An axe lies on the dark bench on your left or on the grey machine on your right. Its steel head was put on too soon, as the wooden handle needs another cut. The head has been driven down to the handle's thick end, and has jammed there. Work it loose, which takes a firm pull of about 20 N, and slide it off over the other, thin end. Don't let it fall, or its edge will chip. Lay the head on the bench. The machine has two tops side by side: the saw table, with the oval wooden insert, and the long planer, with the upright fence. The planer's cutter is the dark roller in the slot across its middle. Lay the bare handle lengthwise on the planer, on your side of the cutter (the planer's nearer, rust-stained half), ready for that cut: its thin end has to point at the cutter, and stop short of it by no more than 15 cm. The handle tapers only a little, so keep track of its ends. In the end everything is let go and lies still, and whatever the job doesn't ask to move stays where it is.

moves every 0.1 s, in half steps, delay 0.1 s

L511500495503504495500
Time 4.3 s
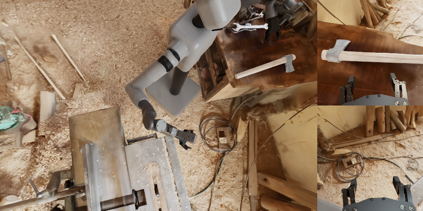C577 R543721248575559471466496406072e457724325 L685725410536557426410499456073e602728484

L521500487507508490500
L526500486510510490500
L526500486510512490500e525456527
L522500489508508491500e519454530
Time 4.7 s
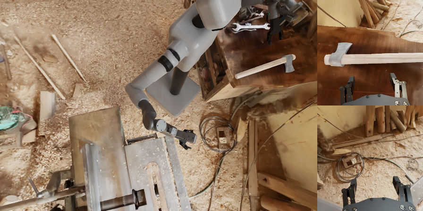C577 R543721248575559471466496406072e457724325 L690723407535558426408508463073e606725486

L522510493510508492500
L522508489508510491500
L525506488510510490500
L526502486510512490500e527462511
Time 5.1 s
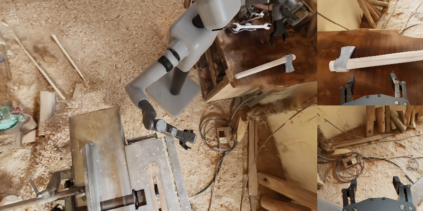C577 R543721248575559471466496406072e457724325 L694725405534560428406516469073e610718489

L518500491507508493500e521466512
L519506494508508491500
L522506489510512490500
L526506486510512490500
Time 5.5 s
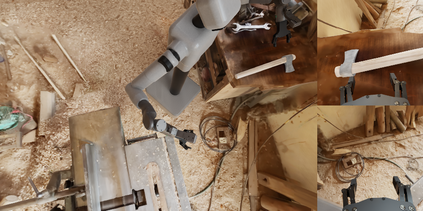C577 R543721248575559471466496406072e457724325 L699725402533562429406525478073e615712490

L526502486510512490500
L517502492507506493500
L517502492506508492500
L522502489507512490500
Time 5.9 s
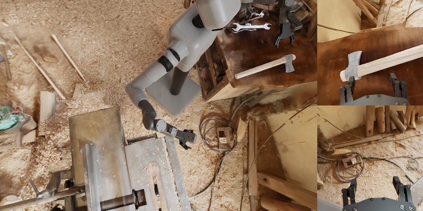C577 R543721248575559471466496406072e457724325 L703726400532563430406532486073e620707490

L528502488511512488500e528454502
L526502486511512488500e526454501
L524508490512512489500
L525508488510514490500
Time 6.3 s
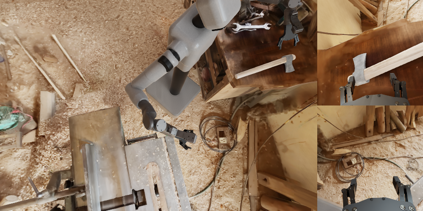C577 R543721248575559471466496406072e457724325 L708726397532566432409540497073e625699490

L526502486511514488500
L524504493510512490500
L524504490510512490500
L527506489511514488500
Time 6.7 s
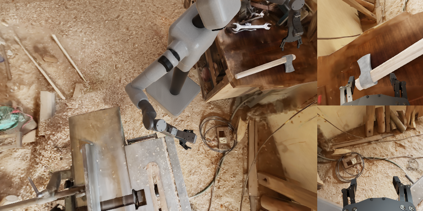C577 R543721248575559471466496406072e457724325 L713727395530567433412548508073e629690488

L527504489511516488500
L522504493508510491500
L521508495511512491500
L521510490512516489500
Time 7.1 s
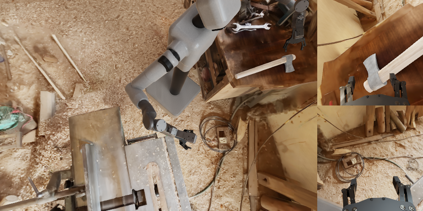C577 R543721248575559471466496406072e457724325 L717727392529569433418554520073e634679485

L527510492513516487500
L518512498510510492500
L518512495511512491500
L521510490511516488500
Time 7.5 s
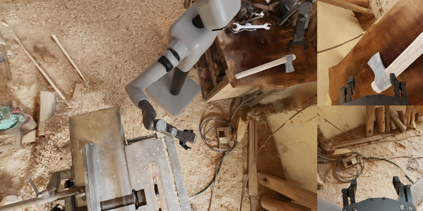C577 R543721248575559471466496406072e457724325 L722728390528571436426559532073e638669479

L526510491512518486500
L526510491513518487500
L527510489515520486500
L524508490512518486500
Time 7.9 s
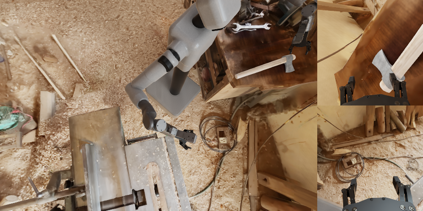C577 R543721248575559471466496406072e457724325 L727729387526574438438562547073e642663471

L523510491512520486500
L525508488514524483500e520502463
L521508490511518488500e517510475
L518508488511520488500
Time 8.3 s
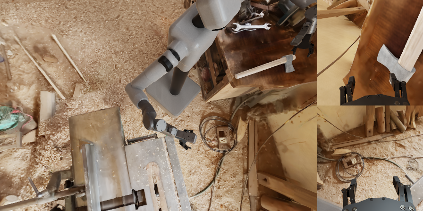C577 R543721248575559471466496406072e457724325 L731730385525576440452564560073e646661464

L521510490516526484500
L521510487515530481500
L521512490515530481500e518514464
L513512495517530482500e515520474
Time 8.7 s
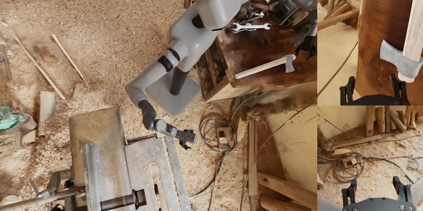C577 R543721248575559471466496406072e457724325 L735732384523580444475560576073e649662457

L508510491514530483500
L505510493513530485500
L501512498513530485500
L500512500514532483500
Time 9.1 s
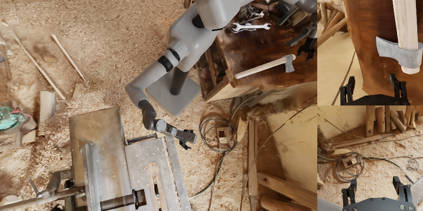C577 R543721248575559471466496406072e457724325 L736734383521583448501553585073e651664452

L498510499515532486500e507518490
L499510497513532487500e508522488
L500510493510532485500
L498512496512532486500
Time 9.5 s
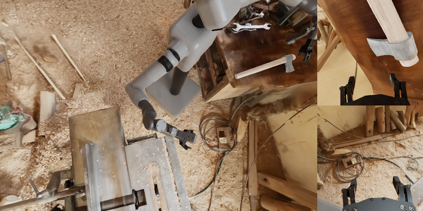C577 R543721248575559471466496406072e457724325 L737737384519586452527542587073e652667449

L496510495512532486500
L498510492509532487500
L497512493511534488500
L497512493510534490500
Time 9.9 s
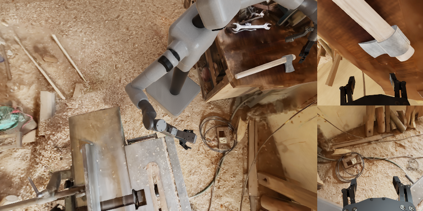C577 R543721248575559471466496406072e457724325 L737739384517589458553528580073e653672448

L495510489508532491500
L495506489502518497500
L497506491502518497500
L497510498507524490500
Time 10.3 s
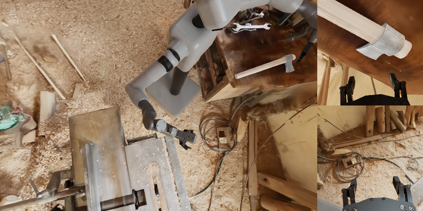C577 R543721248575559471466496406072e457724325 L736741384516590459567520571073e654677447

L496506495503514495500
L497502498e500510500
hold
L498502496
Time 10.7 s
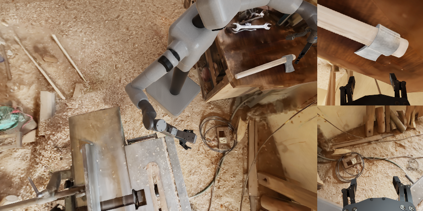C577 R543721248575559471466496406072e457724325 L736741384516590460572517567073e654679447

hold
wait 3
L501512498501512491500
L502522497501522481500
L499522502501516488500
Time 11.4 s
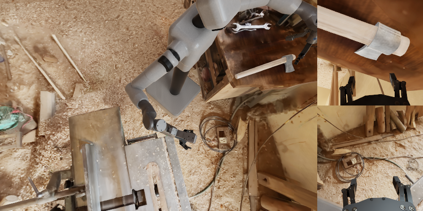C577 R543721248575559471466496406072e457724325 L736743383519589458578512561073e654679448

L499524504502516489500e495488514
L502526501502522482500e497484515
L502520508505514486500
L498518506502512489500
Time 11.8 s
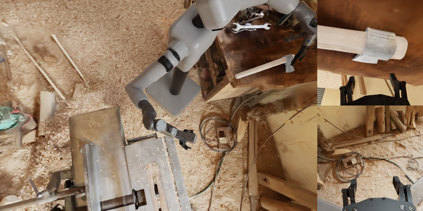C577 R543721248575559471466496406072e457724325 L736748383522588457585504552073e653679451

L501518498501516488500
L501526503501516488500
L498518503502510494500e499484502
L498516506e501480496
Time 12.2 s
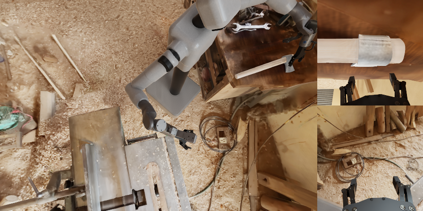C577 R543721248575559471466496406072e457724325 L736752382523586454590498543073e653679452

L504512505502502497500
L503514502
L499516502501502498500
L499516502
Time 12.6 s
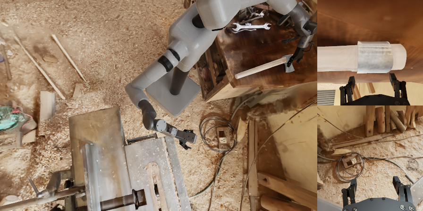C577 R543721248575559471466496406072e457724325 L737754383524586455591496542073e653677452

L499514502e502488494
L499514502501502498500e501486491
L504508505
L502506501
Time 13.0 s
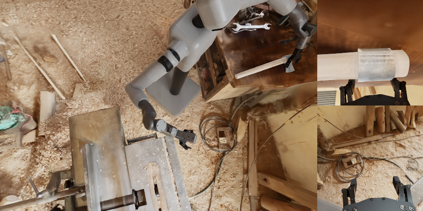C577 R543721248575559471466496406072e457724325 L736757383524586455591495541073e653676451

L501506498
L502510501
L502510501498500499500
L500510500
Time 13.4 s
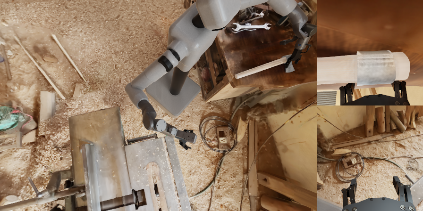C577 R543721248575559471466496406072e457724325 L737758382525585454591495541073e653676450

L501510503501502498500e502490494
L499512504e501488491
L502508504
L502508504
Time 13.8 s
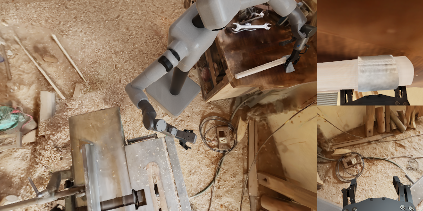C577 R543721248575559471466496406072e457724325 L736760382524585454592495539073e654676449

L502510504
L501508506
L502506504
L501506506
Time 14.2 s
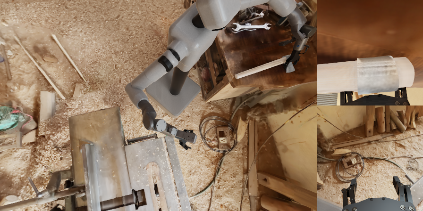C577 R543721248575559471466496406072e457724325 L737760382525585454592495540073e654676449

L501506506
L499506504
L499506504
L499504504
L499504504
L498502503501500498460
L496498502501500498460
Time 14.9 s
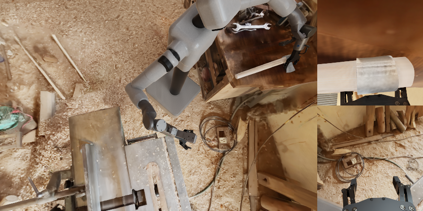C577 R543721248575559471466496406072e457724325 L736760382525585453592495539063e654676449

L501500506503500499460
L503498507503498499460
L503498507501498498460
L501498506501500498460
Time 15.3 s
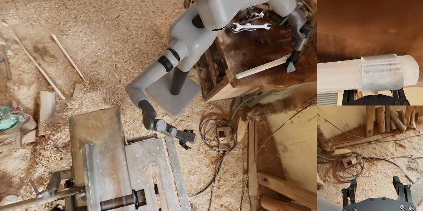C577 R543721248575559471466496406072e457724325 L736760382525585454592494540057e653676449

L502500504
hold
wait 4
L492500509498496503490
L482500516497494508490
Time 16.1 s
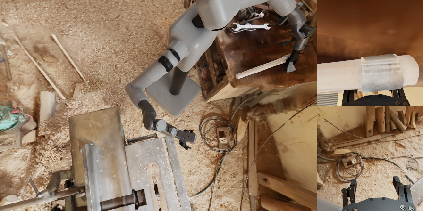C577 R543721248575559471466496406072e457724325 L736760383525585454591494540057e653675451

L473500518496494509490
L473498511496494509490
L472498510497488508490
L470498509498482503490
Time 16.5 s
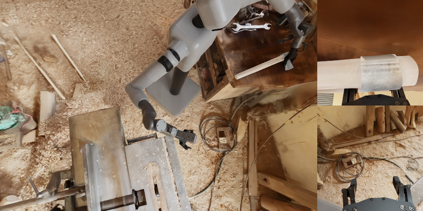C577 R543721248575559471466496406072e457724325 L732760387525586456588499547057e651675457

L467498506496482502490
L470498501496486502490e487490530
L470498501498486503490e486488527
L469496506499482502490
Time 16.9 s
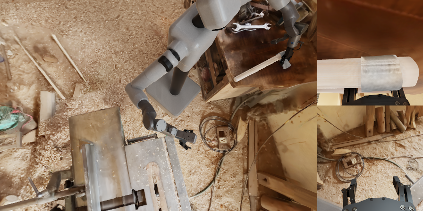C577 R543721248575559471466496406072e457724325 L728761390530586459582499558057e648674464

L468496507499480502490
L473496501496488502490
L472496498498486503490
L470496501499480504490
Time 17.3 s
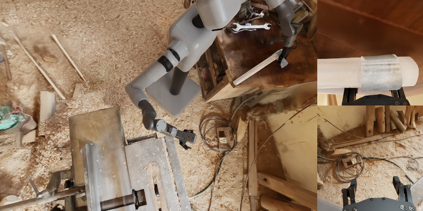C577 R543721248575559471466496406072e457724325 L724761393536586464573499569057e645675469

L464496502499480504490
L475496498499488502490
L475496498499488504490
L471496500503480507490
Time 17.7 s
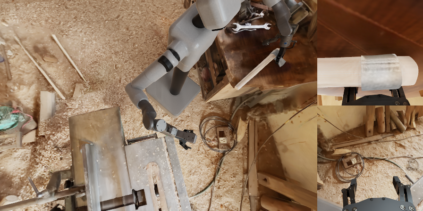C577 R543721248575559471466496406072e457724325 L719761395539587470563499578056e644675472

L467496499504478508490
L465496498502480508490
L465496498502478508490
L468496497502478508490e502488494
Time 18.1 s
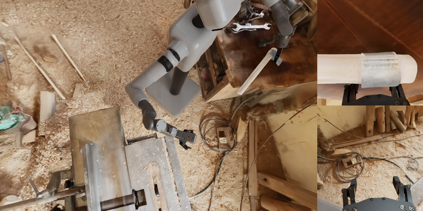C577 R543721248575559471466496406072e457724325 L713761398538590480547499588056e644675473

L467496495502480508490
L467496495502478508490
L472496495502480508490
L470498494502478508490
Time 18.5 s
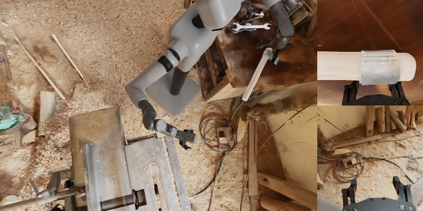C577 R543721248575559471466496406072e457724325 L708761399535593489532499595056e644673471

L468498493500476510490
L471498492499480509490
L470498491499480509490
L467498492500476510490
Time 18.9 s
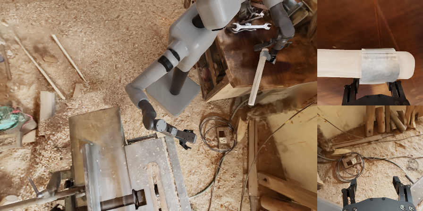C577 R543721248575559471466496406072e457724325 L703761399532595495516499599056e645673469

L471498490499480509490
L472498488499480509490
L469498489498474511490
L472498488499480509490
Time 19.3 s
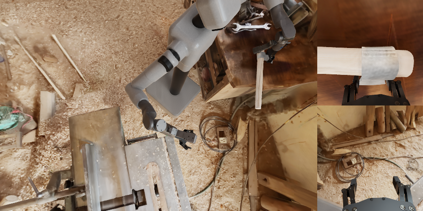C577 R543721248575559471466496406072e457724325 L697761399525597502496500600055e647672467

L473498489497480508490
L470500487496474509490
L473500486496480509490
L473500486496480509490
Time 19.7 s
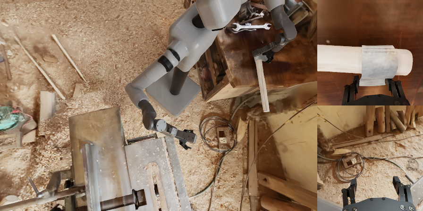C577 R543721248575559471466496406072e457724325 L692761398519598504480500598055e647671465

L470500487495474511490e505486486
L475500488496478509490e505484486
L476500489497480508490
L472500488496474509490
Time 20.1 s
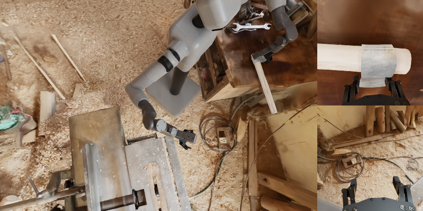C577 R543721248575559471466496406072e457724325 L688761397512599504462500593055e648669463

L473500489496478509490
L475500488494480508490
L470500484493474510490
L474500485494478508490
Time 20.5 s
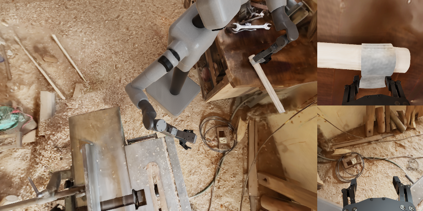C577 R543721248575559471466496406072e457724325 L683761395505600503446500584054e648669462

L475502483493480507490
L471502482492474509490e499492497
L474502485493480507490e499490497
L475500488495480507490
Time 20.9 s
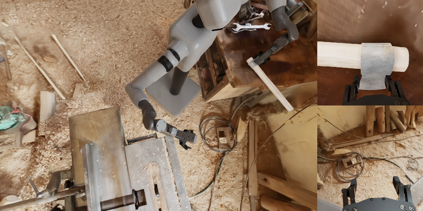C577 R543721248575559471466496406072e457724325 L679761393500600499433501574054e648669462

L471500482492474509490
L474502485493480507490
L477502484492478504490
L470502480490474508490
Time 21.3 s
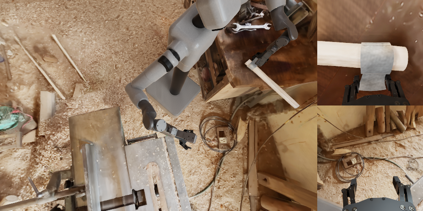C577 R543721248575559471466496406072e457724325 L675761390497600494420501560053e648669463

L475502483493480507490
L474502485493480507490
L472502481491474506490
L476502486492480504490
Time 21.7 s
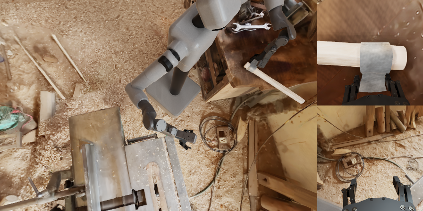C577 R543721248575559471466496406072e457724325 L671761387495599487410501545053e647671465

L474502485491480503490
L470502480488472507490
L474502485491480506490
L477502487493480503490
